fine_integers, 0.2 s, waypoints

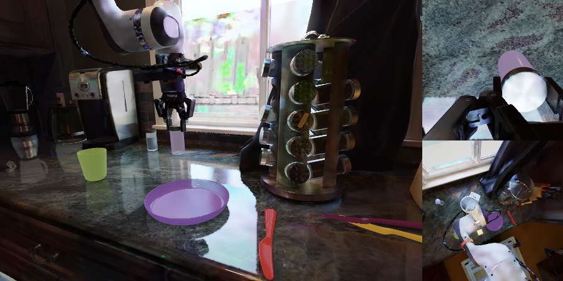R 546 -1 133, 2 -1 -100, 2 100 0, 44. Camera -36 -393 252, 88 41 -23, 42 -91 -3
54645,-112,13292,353,31197,-82,4426

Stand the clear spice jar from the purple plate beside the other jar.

57497,2679,13084,488,31454,-25,389
